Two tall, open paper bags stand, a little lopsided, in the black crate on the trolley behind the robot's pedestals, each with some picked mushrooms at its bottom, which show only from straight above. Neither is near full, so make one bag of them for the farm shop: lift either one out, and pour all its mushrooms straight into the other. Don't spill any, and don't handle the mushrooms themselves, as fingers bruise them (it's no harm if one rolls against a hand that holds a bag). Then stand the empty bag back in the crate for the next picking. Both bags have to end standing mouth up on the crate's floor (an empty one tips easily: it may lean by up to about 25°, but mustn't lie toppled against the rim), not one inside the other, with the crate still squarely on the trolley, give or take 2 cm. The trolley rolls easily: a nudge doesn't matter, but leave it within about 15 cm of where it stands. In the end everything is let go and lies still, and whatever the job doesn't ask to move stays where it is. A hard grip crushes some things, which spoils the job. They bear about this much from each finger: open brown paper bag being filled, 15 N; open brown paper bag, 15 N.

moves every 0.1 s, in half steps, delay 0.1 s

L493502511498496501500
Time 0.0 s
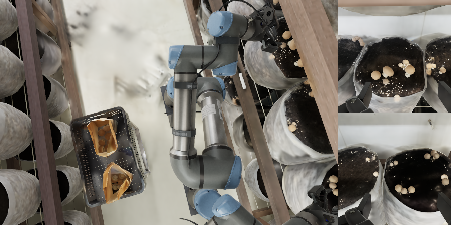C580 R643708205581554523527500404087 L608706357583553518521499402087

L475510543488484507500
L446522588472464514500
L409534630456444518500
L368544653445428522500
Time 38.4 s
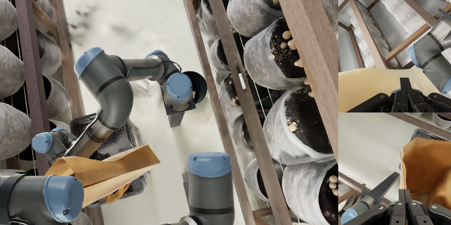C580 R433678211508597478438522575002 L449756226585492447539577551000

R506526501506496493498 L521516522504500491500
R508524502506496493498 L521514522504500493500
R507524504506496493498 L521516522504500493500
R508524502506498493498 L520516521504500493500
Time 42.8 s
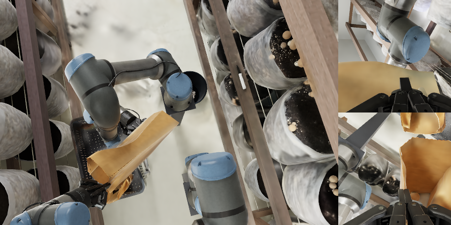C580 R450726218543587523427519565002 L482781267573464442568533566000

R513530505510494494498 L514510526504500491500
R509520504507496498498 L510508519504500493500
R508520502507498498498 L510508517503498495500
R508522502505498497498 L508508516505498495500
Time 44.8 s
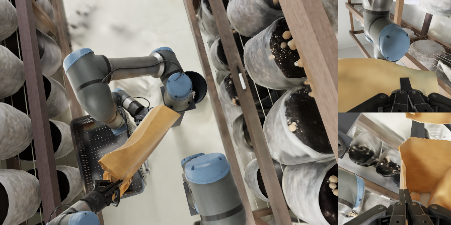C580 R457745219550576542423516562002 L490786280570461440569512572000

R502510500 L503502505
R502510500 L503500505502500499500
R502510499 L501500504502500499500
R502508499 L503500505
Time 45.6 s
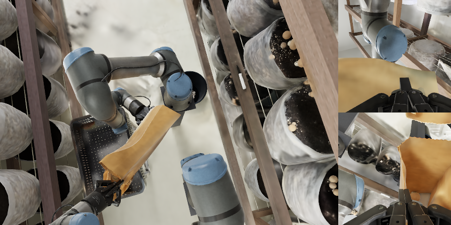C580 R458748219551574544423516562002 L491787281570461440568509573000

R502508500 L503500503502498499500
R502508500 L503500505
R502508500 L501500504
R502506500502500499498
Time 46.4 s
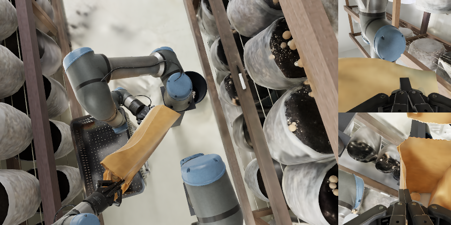C580 R458750219551573546423516561002 L491787282570461440567507573000

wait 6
R499512498505498497498 L503500505505498497500
R499524498510498494498 L506500508508496494500
R499532498512498493498 L508498510509494490500
R499532498510500492498 L506498510508494492500
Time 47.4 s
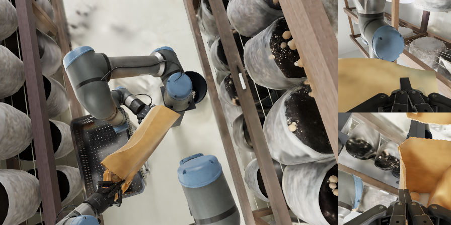C580 R458753219552570549422515561002 L492787283569461440567503575000

R499532496510500492498 L505498512509494490500
R499526498508500492498 L504500509506494493500
R497524495509498490498 L505492505507494489500
R493524494510498486498 L505486503508492485500
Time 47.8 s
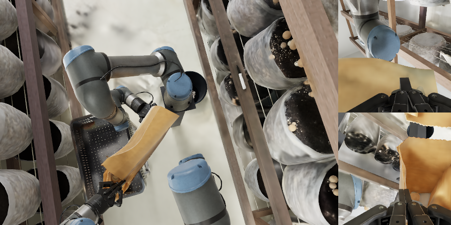C580 R458758218556564553423515562002 L493787285569459440564495577000

R490526491513500482498 L505478503511492482500
R491520496510500486498 L503484503508492485500
R491514494507500487498 L500480500507494487500
R489510493507500487498 L499474498507494487500
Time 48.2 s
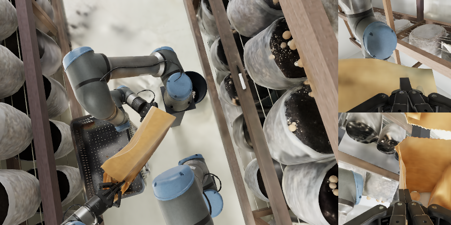C580 R457762217561555557424518563002 L494784285568456441559485579000

R488510491510500486498 L497466497510494486500
R489508493509500488498 L499470498509494488500
R489504493509500490498 L495470497509496490500
R487500493509500490498 L493470496506498491500
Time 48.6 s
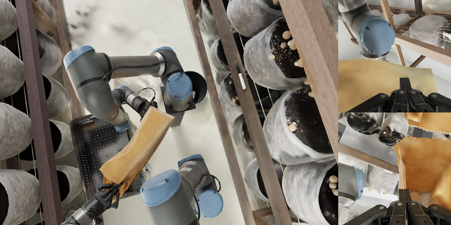C580 R455764216565547560426521564002 L493778285566453441555475580000

R488500491509500490498 L491468496508498492500
R490500491507498489498 L493468496508498492500
R491500494506500491498 L493472496508498494500
R491498494506498491498 L491472496506498493500
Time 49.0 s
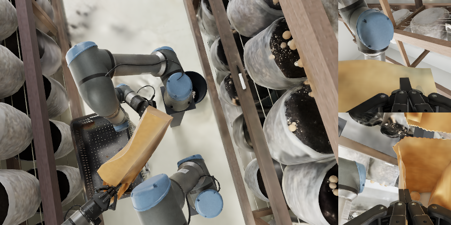C580 R453764215567539563427523564002 L492773284564453439552468579000

R489500493506500491498 L489474495508498494500
R489500493506498491498 L487470495508498494500
R487500493506500491498 L487470495509498496500
R493498494506498493498 L490480498505500497500
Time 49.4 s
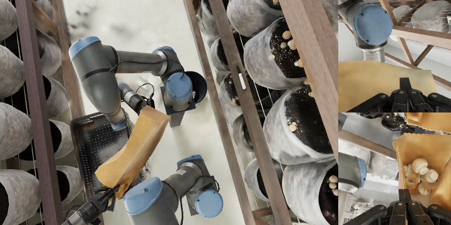C580 R451764213569533564428524565002 L490767284563453438549462579000

R491500494506498493498 L491480496507500498500
R493500494506498493498 L489480495507500496500
R489502493508500492498 L485472494510498494500
R490500491508498492498 L485474494508498494500
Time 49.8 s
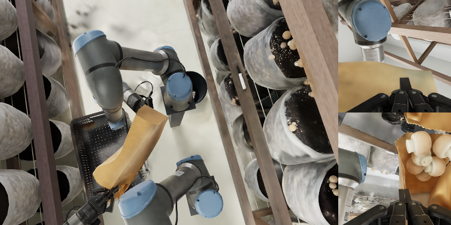C580 R450764212570528566428525565002 L488763283561454436547457577000

R490502491508498492498 L483472494509498496500
R492502492506498491498 L483474492509500496500
R491502494506498491498 L482472491509500496500
R490502491508498492498 L483474492510500494500
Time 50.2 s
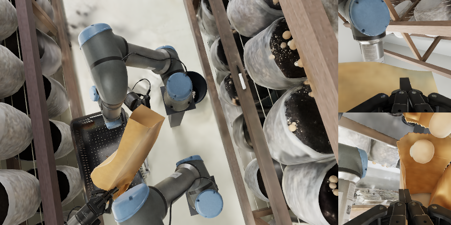C580 R448765211570521568429525566002 L485758282560455434545451575000

R490502491508498492498 L482474491509498496500
R490504491508498492498 L482474491509498496500
R492502492508498492498 L482474491509500496500
R490504491508498492498 L482474491510500494500
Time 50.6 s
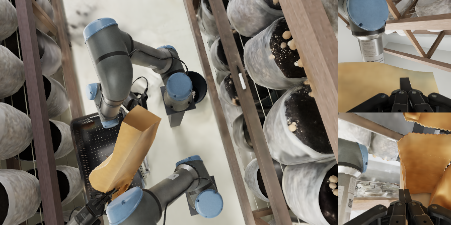C580 R447765210570513570429526566002 L482753281559457432542445572000

R492504492508498492498 L482476491510500494500
R492504492508496492498 L480476489509498496500
R492504492508496492498 L480476489511500497500
R492504492508496492498 L480474489511500497500
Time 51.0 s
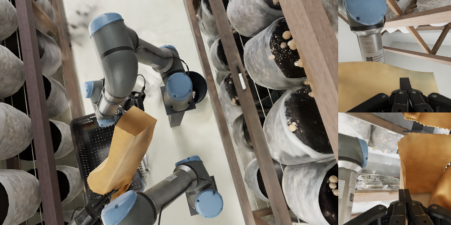C580 R445766208569506572429526566002 L479749279558459430539439568000

R494506492510496494498 L480476489511498497500
R496506491509496496498 L480478489511498498500
R496506491509496496498 L480480489511498498500
R498506491509496496498 L483482492509498498500
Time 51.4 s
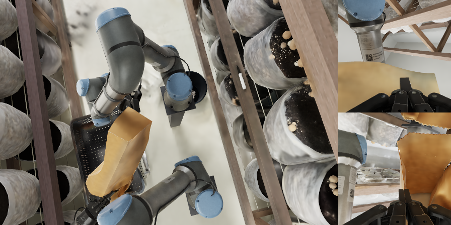C580 R444767207568499574429525566002 L475745277558462427537433564000

R499504496507496498498 L489488493506498499500
R499504496504496499498 L491490494506498499500
R501504496504496499498 L489490493506498501500
R499506494507496498498 L487488493506498499500
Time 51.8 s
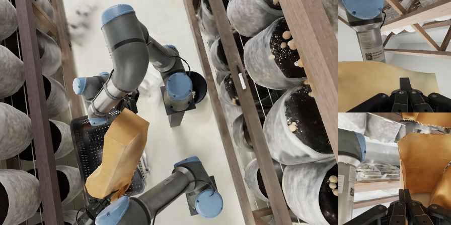C580 R444768206566496575427523565002 L473742276558465427535430562000

R501506496507496498498 L487488493506498501500
R499504496507496498498 L489490493506498499500
R501504496 L489490493506498501500
R501504496504498499498 L493494494
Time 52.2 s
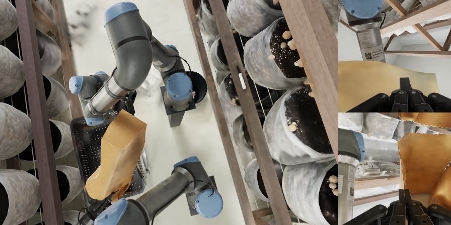C580 R444769205564492577426521564002 L471740275559468426534427559000

R500504498 L493492494504498501500
R500504498504498499498 L495494495
R500502498 L493494494504498501500
R501502496504498499498 L495494495
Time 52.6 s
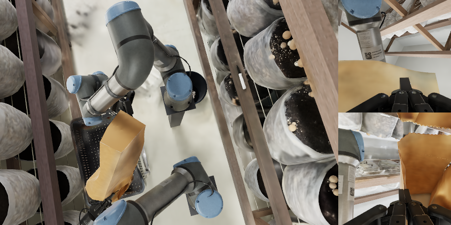C580 R444770204563490577425520563002 L470739274560469426533426558000

L495494495504500501500
R500502498504498499498 L497494495
R500502498 L495496495504498501500
L495496497
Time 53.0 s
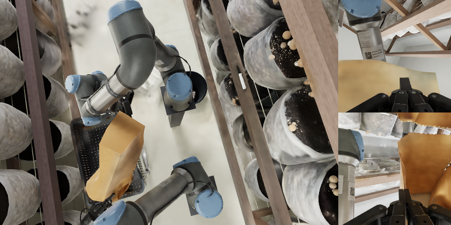C580 R444770204562489578425519563002 L469738273560470426533424556000

R500502498502498499498 L497496497
L497496497501500502500
R500502498 L497496495
R500502498502498499498 L497496495504500501500
